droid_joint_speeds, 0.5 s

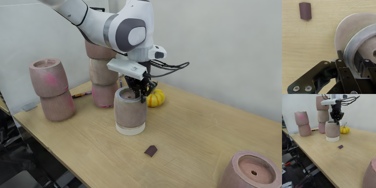R joints -4 5 3 -123 1 131 -3, 558 -13 167, 2 1 -100, 1 100 1, 23. Camera 76 -368 556, 69 50 -52, 59 -81 0

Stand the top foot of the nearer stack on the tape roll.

[0.00, 0.00, 0.00, 0.00, 0.00, 0.01, 0.00, 1.00]
